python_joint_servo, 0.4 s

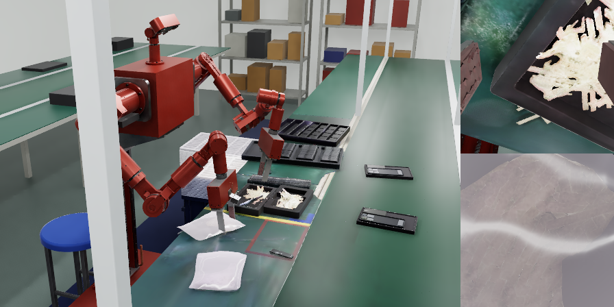R joints 134 -92 -110 -93 13 129 25, 353 -207 15, 12 0 -99, 1 -100 0, 93. L joints -134 -101 140 -85 -44 116 -100, 379 120 71, -17 -13 -98, 53 -85 2, 57. Camera 896 -1679 841, -32 88 -34, 94 34 0
right.servo_j([2.336, -1.612, -1.921, -1.629, 0.223, 2.243, 0.434])
right.gripper.move(0.093)
left.servo_j([-2.341, -1.754, 2.446, -1.483, -0.776, 2.031, -1.740])
left.gripper.move(0.057)

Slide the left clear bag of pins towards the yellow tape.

right.servo_j([2.296, -1.609, -1.915, -1.704, 0.231, 2.301, 0.451])
right.gripper.move(0.094)
left.servo_j([-2.363, -1.784, 2.480, -1.427, -0.796, 1.985, -1.807])
left.gripper.move(0.056)
